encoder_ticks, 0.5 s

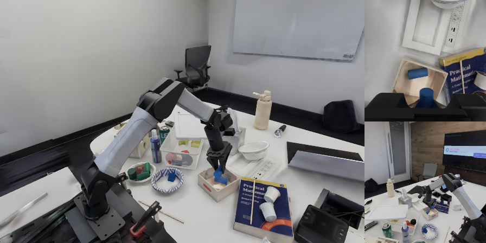R joints -8 142 102 -36 11 -20, 462 -111 104, 21 -22 -95, 15 -95 26, 26. Camera -105 -469 663, 63 63 -44, 69 -72 -4
1958,3663,3213,1635,2170,1824,26

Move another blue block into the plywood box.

1953,3675,3219,1631,2179,1823,15
